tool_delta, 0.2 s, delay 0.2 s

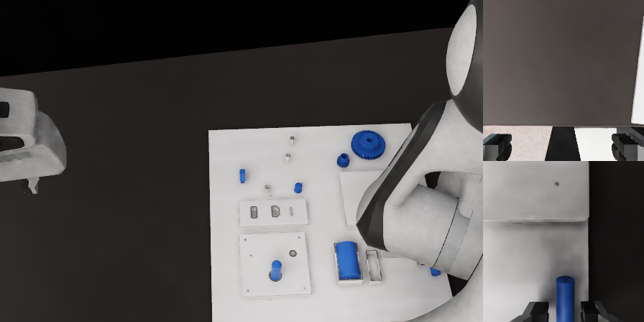R 313 939 443, 0 100 -4, 100 0 4, 25. L -304 655 399, 0 100 -2, 99 0 16, 78. Camera 963, 0 83 56, 100 0 0

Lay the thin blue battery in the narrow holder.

R499501502500501500490
